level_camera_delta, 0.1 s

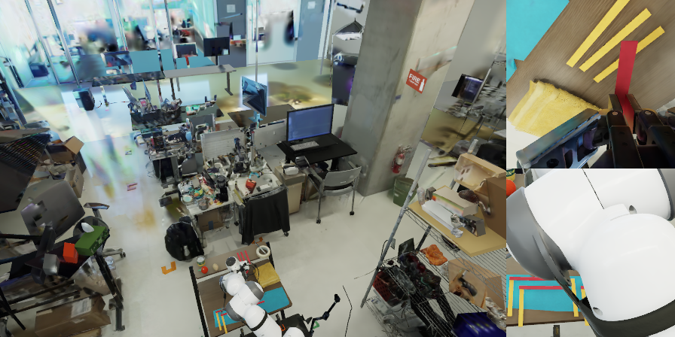R -79 1896 1266, 20 94 28, -87 5 48, 11. Camera 2040, 0 57 82, 100 0 0

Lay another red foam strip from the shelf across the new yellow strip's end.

R517508462502529504489
